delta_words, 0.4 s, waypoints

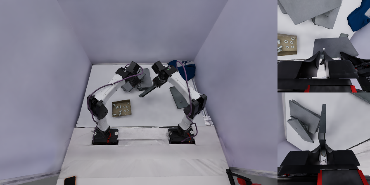R 133 737 496, 4 92 39, 57 30 -77, 12. L 0 739 496, 26 87 42, 80 -43 41, 15. Camera 969, 0 87 50, 100 0 0

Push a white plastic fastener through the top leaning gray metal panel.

R left 2 up 1 away 2 tipaway 0 close 12 L right 10 down 26 away 11 tipnear 1 tipright 1 close 15
